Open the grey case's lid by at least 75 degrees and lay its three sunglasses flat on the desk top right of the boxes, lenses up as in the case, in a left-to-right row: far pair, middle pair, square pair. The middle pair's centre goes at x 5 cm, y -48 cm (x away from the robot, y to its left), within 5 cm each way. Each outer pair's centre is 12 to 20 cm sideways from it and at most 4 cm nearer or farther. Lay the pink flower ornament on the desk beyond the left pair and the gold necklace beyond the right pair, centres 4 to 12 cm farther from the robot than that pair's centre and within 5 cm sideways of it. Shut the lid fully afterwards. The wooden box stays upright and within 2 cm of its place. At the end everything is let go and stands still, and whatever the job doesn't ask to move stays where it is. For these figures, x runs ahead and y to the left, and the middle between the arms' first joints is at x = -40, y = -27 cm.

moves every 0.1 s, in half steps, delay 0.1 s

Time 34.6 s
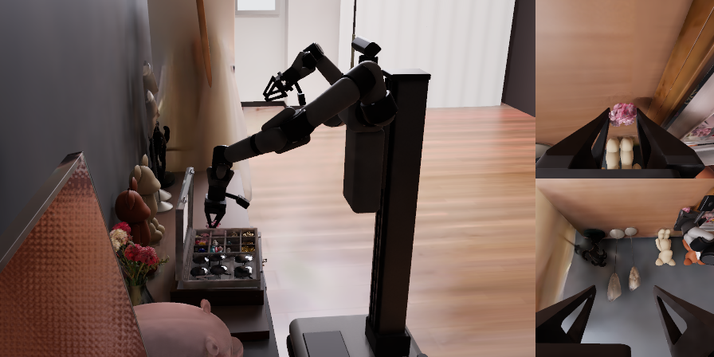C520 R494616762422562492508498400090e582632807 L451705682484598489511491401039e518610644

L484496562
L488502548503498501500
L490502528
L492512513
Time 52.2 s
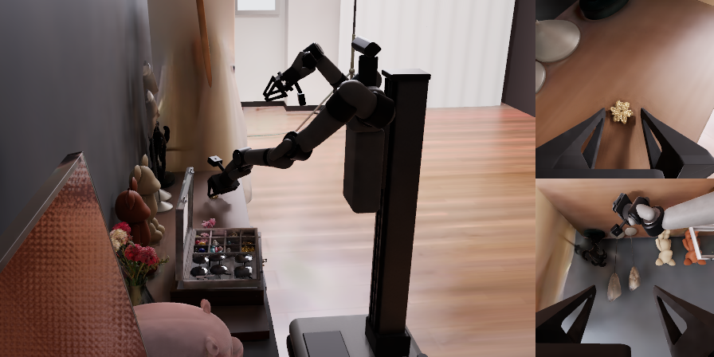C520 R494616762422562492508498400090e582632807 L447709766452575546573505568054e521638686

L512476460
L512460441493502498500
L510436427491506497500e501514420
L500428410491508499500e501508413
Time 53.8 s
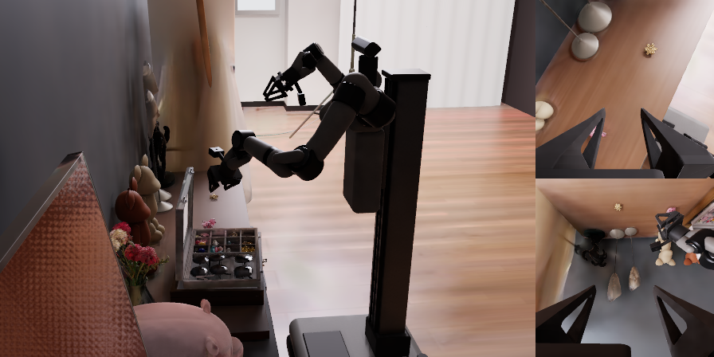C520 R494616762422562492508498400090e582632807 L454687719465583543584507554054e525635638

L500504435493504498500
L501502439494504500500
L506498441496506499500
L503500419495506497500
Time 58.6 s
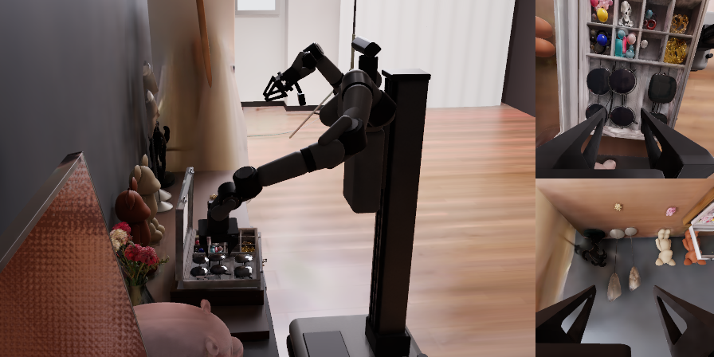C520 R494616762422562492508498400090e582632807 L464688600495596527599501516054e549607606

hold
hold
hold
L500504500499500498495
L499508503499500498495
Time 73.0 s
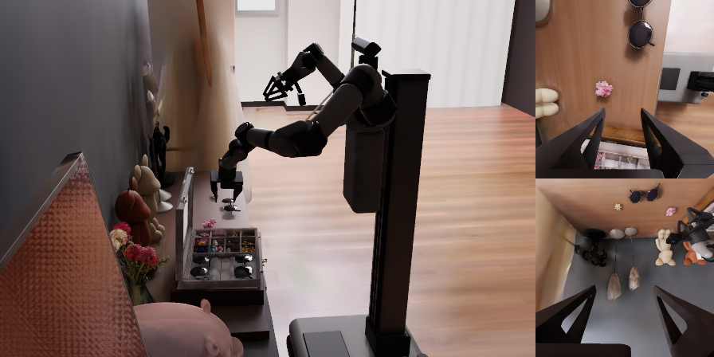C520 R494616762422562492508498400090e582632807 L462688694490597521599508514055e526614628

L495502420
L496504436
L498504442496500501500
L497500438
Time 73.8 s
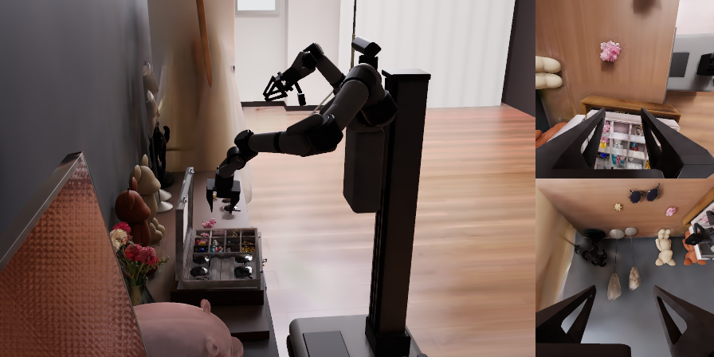C520 R494616762422562492508498400090e582632807 L460688671487598518599511510055e535607617

L495504415
L496502436
L498502442496500501500
L494500437
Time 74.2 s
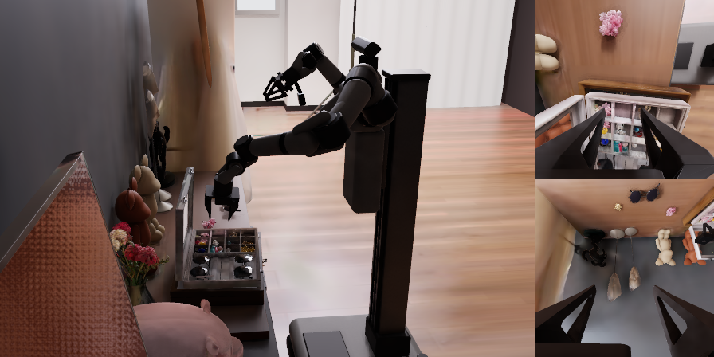C520 R494616762422562492508498400090e582632807 L460689659486598516599512509055e539605614

L495500420497500503500
L497502434494498502500
L500504441
L497504438498502501500
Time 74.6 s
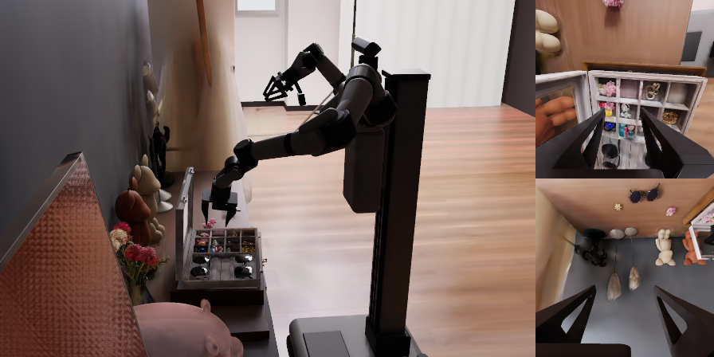C520 R494616762422562492508498400090e582632807 L459688647484598514599515508055e543603611

L495502420496500501500
L500504435
L500504443496500501500
L499504437
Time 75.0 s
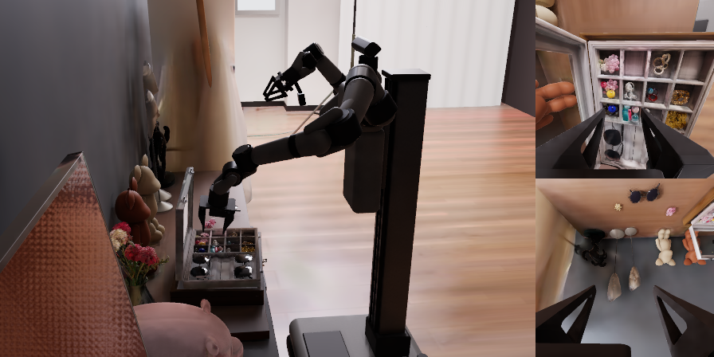C520 R494616762422562492508498400090e582632807 L457688635483598512598516507055e546602609

L497502421496500501500
L501504432
L501504445496500501500
L498504442
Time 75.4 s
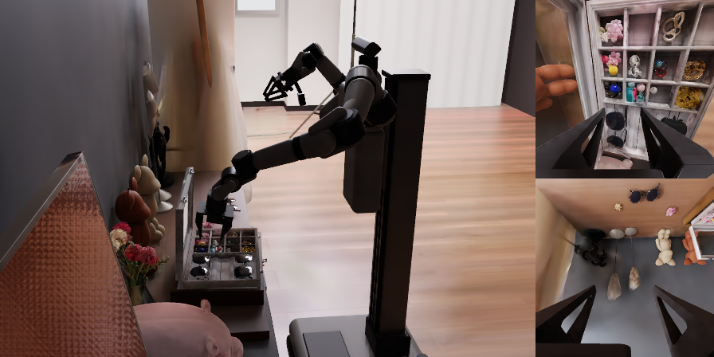C520 R494616762422562492508498400090e582632807 L456688623481598510598518506055e548601608

L495504428496502501500
L502504436
L504506454
L500504462498502501500
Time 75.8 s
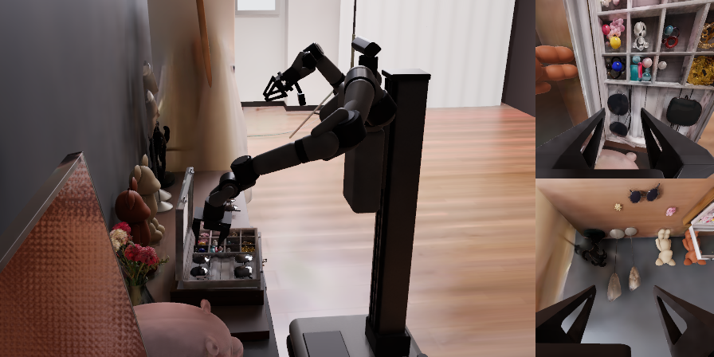C520 R494616762422562492508498400090e582632807 L456688612480598509598520504055e548602607

L500504460
L501504470
L500504475
L501502479
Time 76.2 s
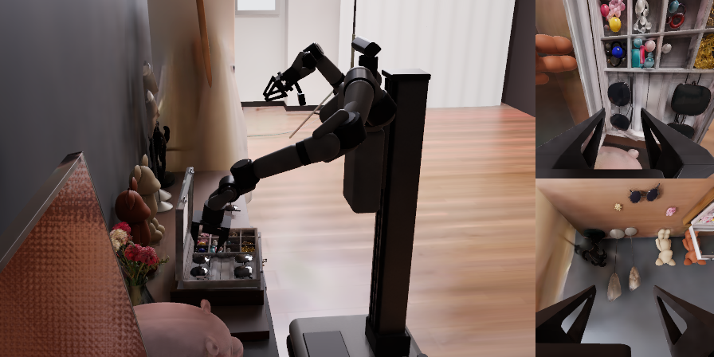C520 R494616762422562492508498400090e582632807 L455688605479597509598521503055e548603607

L501504485
L501504489498500501500
L501504489
L501504491
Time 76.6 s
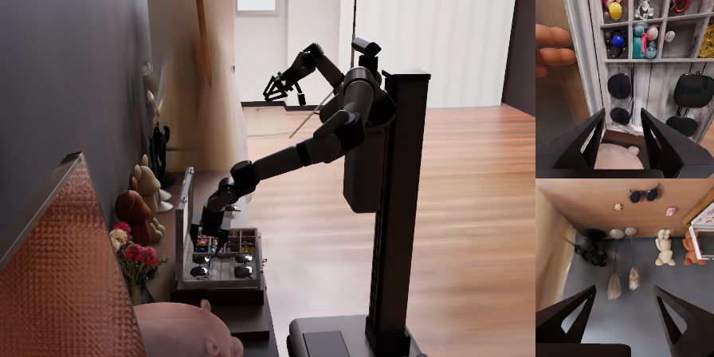C520 R494616762422562492508498400090e582632807 L455688602479597508598521503055e548603607

L501504489
L499502485
L499502492
hold
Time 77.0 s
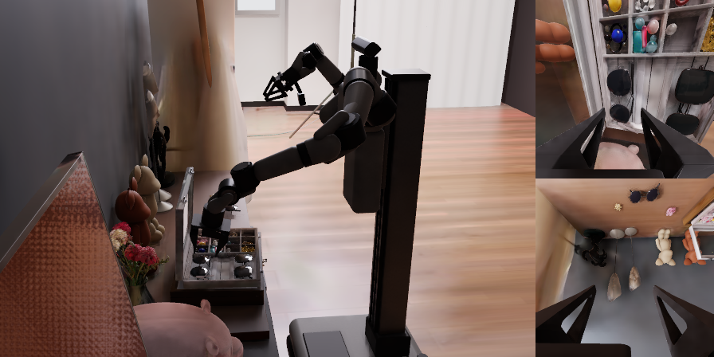C520 R494616762422562492508498400090e582632807 L455688600479597507598521503055e548604607

hold
hold
hold
hold
hold
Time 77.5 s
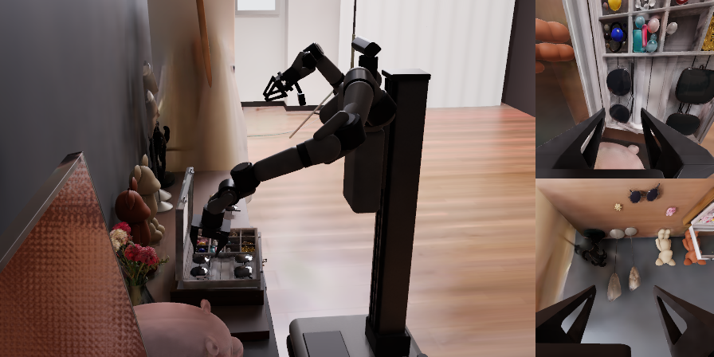C520 R494616762422562492508498400090e582632807 L455689600479597507598521503055e548604607

hold
L497504499500502500495
L497508499500502500495
L497510499500500500492
L498508501500500500495
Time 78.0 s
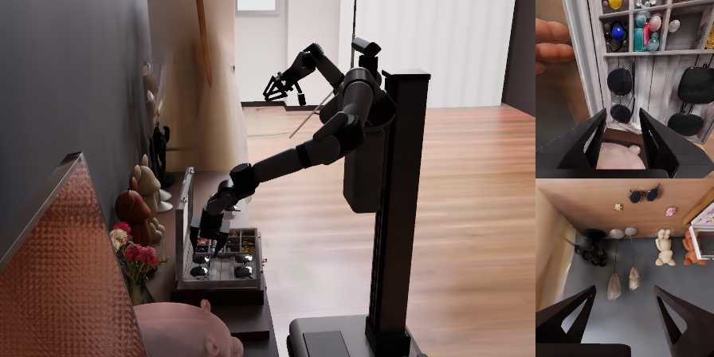C520 R494616762422562492508498400090e582632807 L455689600479597507598521502049e547605607

L496508499
L494508500
L496510499
L496508501
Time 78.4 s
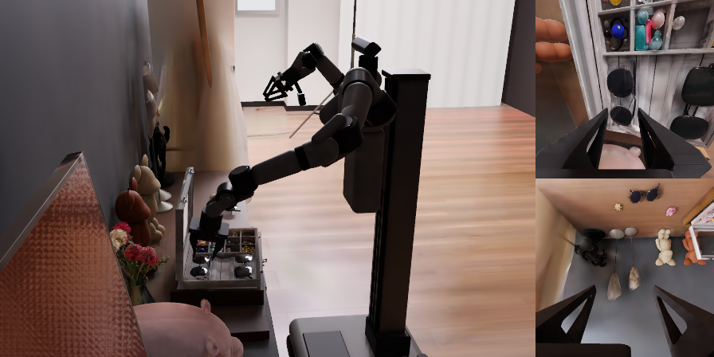C520 R494616762422562492508498400090e582632807 L454691600479597507598521502046e546606608

L496508499
L496508499
L496510501
L496510501
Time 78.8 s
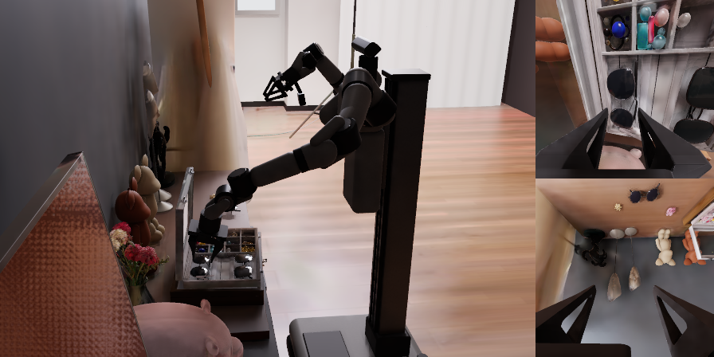C520 R494616762422562492508498400090e582632807 L453693600479598507598521502046e545607608

L496508501
L497508499
L496510499
L496508499
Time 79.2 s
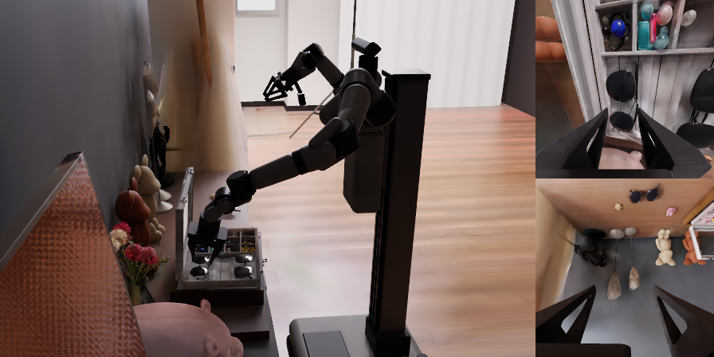C520 R494616762422562492508498400090e582632807 L453694600479598507598521502046e544609609

L496510501
L496510501
L496510501
L498508501
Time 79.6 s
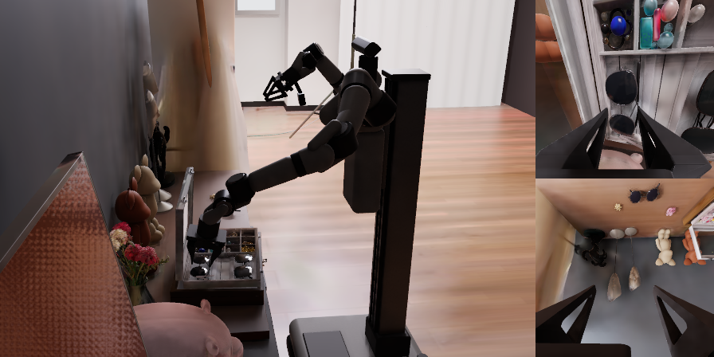C520 R494616762422562492508498400090e582632807 L452696600479598507598521502046e544610609

L496508501
L498508501
L496510501
L496510501
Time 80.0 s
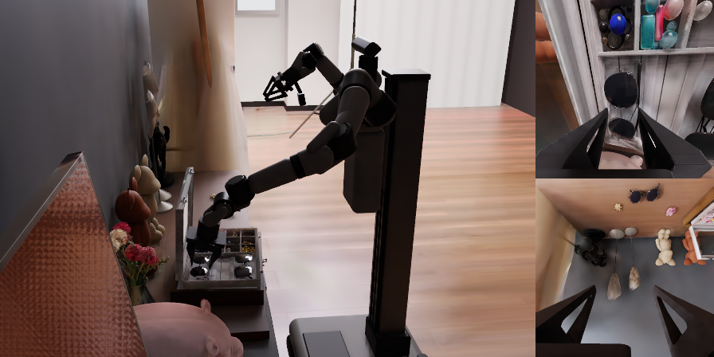C520 R494616762422562492508498400090e582632807 L452698600479598507598521502046e543611610

L498506501
hold
hold
hold
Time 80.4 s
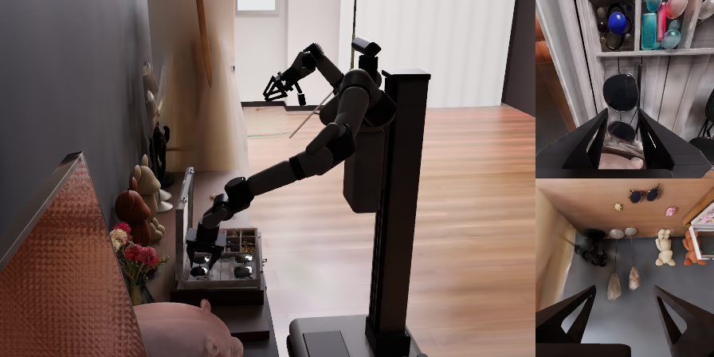C520 R494616762422562492508498400090e582632807 L451699600479598508598521502046e542612610

L499498498500500500495
L499498498500500500495
L499498498500500500492
L500498500500500500492
L500500500500500500492
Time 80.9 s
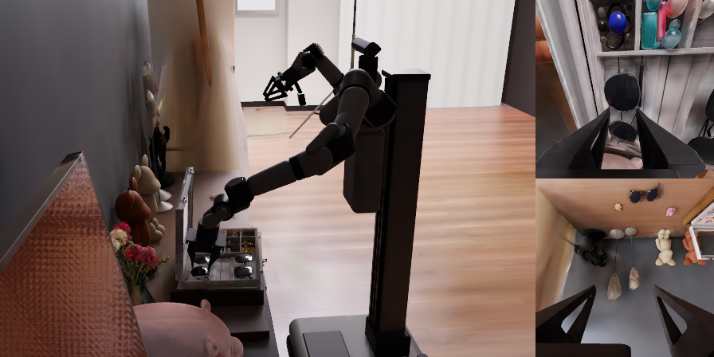C520 R494616762422562492508498400090e582632807 L451699600479598508598521502040e542612610

L500500500500500500495
L500500500500500500495
L500500500500500500506
hold
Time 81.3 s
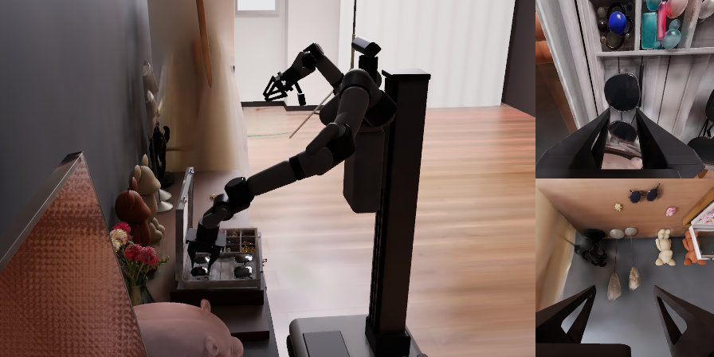C520 R494616762422562492508498400090e582632807 L451699600479598508598521502039e543611610

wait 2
L504478501
L506454500
L509438501
L511438501
L514464531
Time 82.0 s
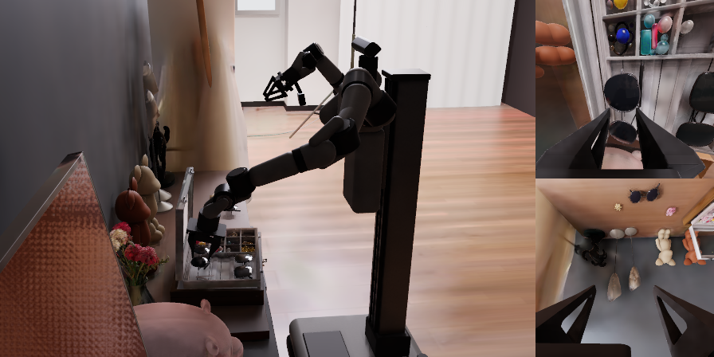C520 R494616762422562492508498400090e582632807 L452690602478597508598522502039e545607608

L516484556499496498500
L513492573
L509496546
L506494538500496500500
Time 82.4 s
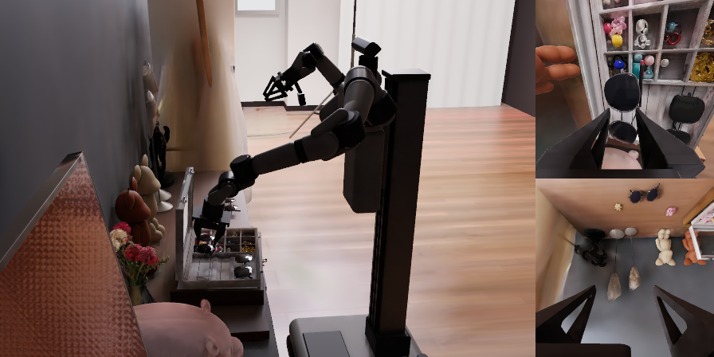C520 R494616762422562492508498400090e582632807 L455687613479598508598520502039e548602607

L511500547498494501500
L510500577
L506500557502500499500
L504500551
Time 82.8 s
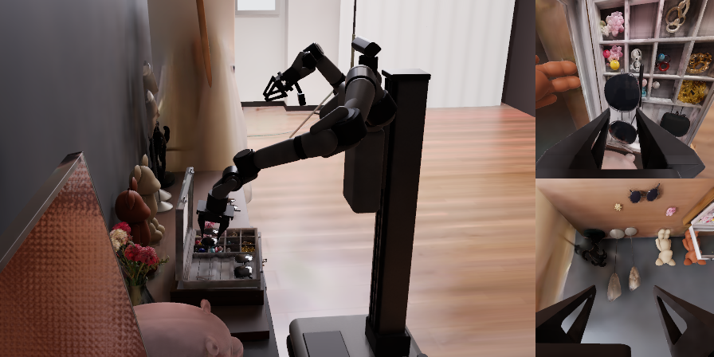C520 R494616762422562492508498400090e582632807 L456687623479598507598521504039e548601608

L507500561500496500500
L513504580
L505500561
L505500553501498502500
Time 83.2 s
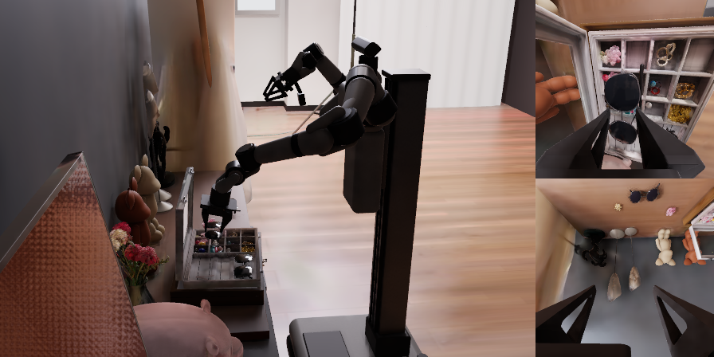C520 R494616762422562492508498400090e582632807 L458687634479598507598521505039e547601609

L507500559
L513504578502498499500
L508500563
L507500554500498500500
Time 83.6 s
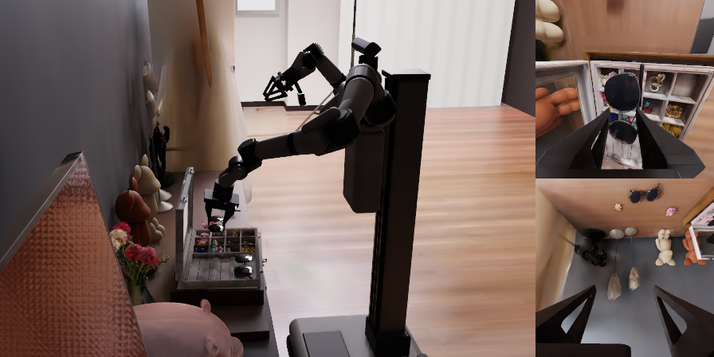C520 R494616762422562492508498400090e582632807 L459687646478597507597521507039e544602611

L510502558
L511504580
L509502566
L508500556502498499500
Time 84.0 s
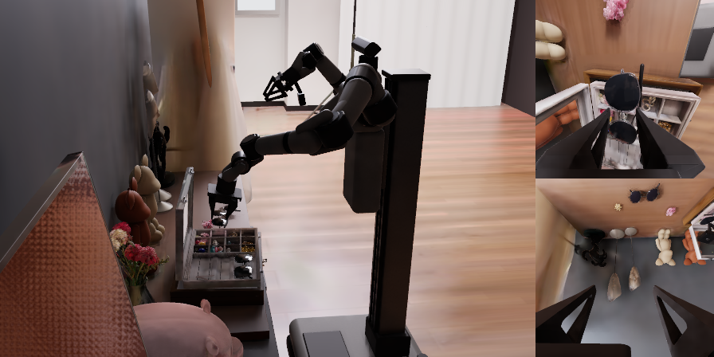C520 R494616762422562492508498400090e582632807 L460687658478597506597522509039e540604614

L510502558
L513504578
L511502566
L510502558502500499500
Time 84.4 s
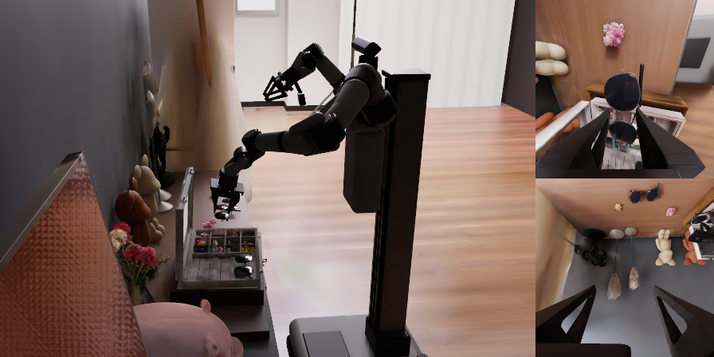C520 R494616762422562492508498400090e582632807 L461687669478597506597522510039e535607618

L513506559499496498500
L515506579499498498500
L514506563
L512506557502498499500
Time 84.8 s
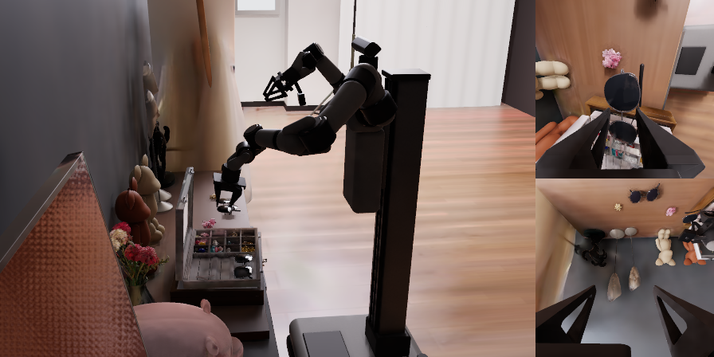C520 R494616762422562492508498400090e582632807 L462687681477597505597522512039e530611623

L513508559
L516510581
L511504560
L510528543499498498500
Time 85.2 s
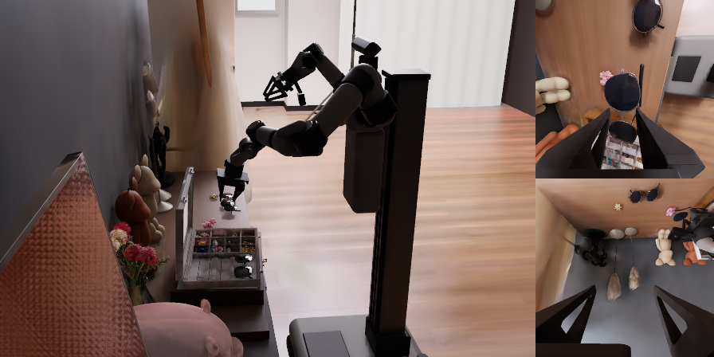C520 R494616762422562492508498400090e582632807 L464687693477597506597522513039e525615630

L509552535
L514546536
L511548522
L499550503
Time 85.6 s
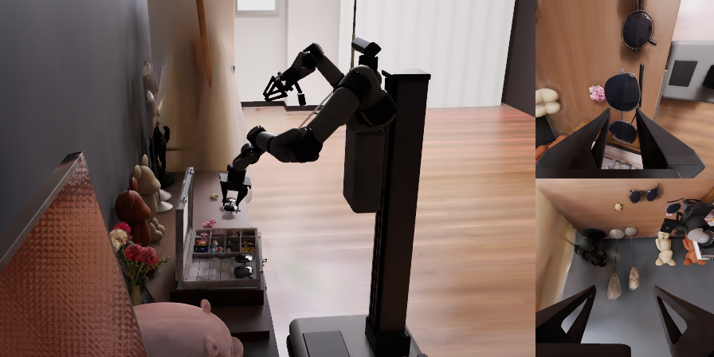C520 R494616762422562492508498400090e582632807 L466695700478597506597521514039e523622635

L502548499
L505540503
L504534507
L503532503
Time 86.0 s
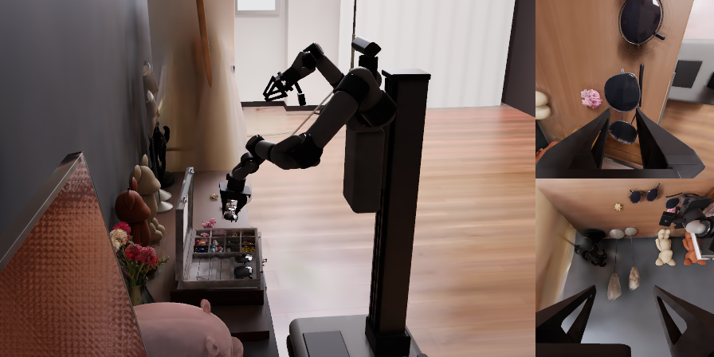C520 R494616762422562492508498400090e582632807 L465703699478597505597521515039e523626637

L504530501
L503524503
L504516505
L504514505
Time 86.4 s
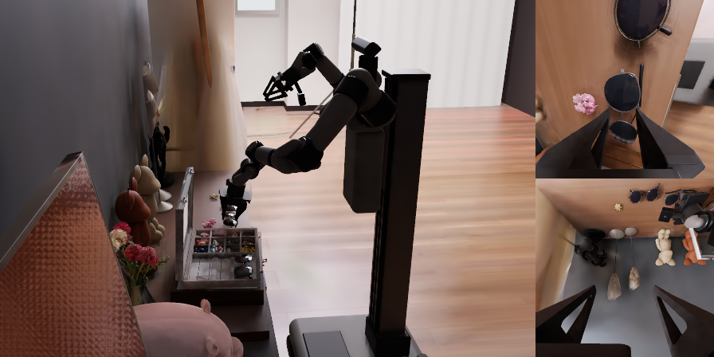C520 R494616762422562492508498400090e582632807 L465707699478597505597521515039e524629638

L503514503
L503514501
L503512503
L503512503
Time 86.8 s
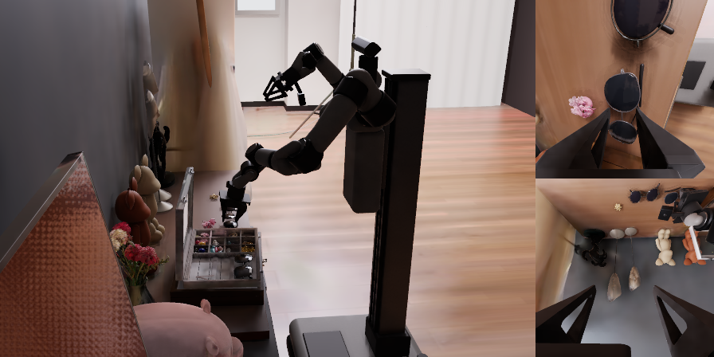C520 R494616762422562492508498400090e582632807 L465709699478597505597521515039e524630638

L505512503
L505510503
L504506501
L503504501
